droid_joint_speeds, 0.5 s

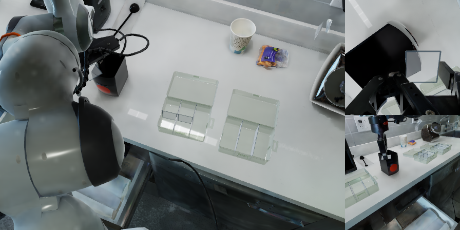R joints 21 9 -5 -116 0 125 -27, 554 161 131, 0 -1 -100, -67 74 -1, 48. Camera -1 -151 962, 45 4 -89, 9 -100 0

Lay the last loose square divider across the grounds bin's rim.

[0.02, 0.00, -0.02, 0.00, 0.00, 0.00, 0.00, 0.91]
